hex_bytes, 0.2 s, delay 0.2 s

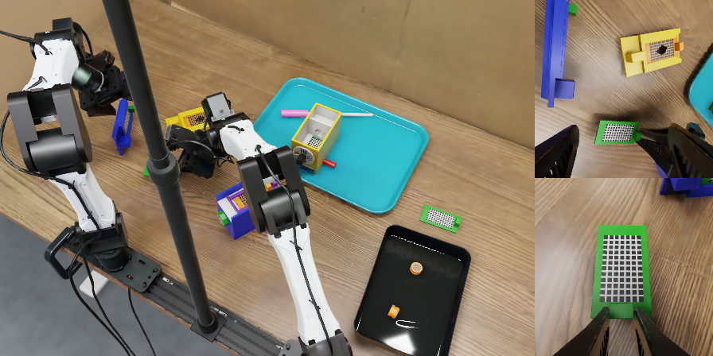R -210 1020 726, -70 71 8, 11 0 99, 15. L -328 890 808, 38 89 26, 89 -43 17, 65. Camera 1067, -1 83 56, 100 1 0

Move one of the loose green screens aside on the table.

7D77F882B800800800FFF80080080080080080043B
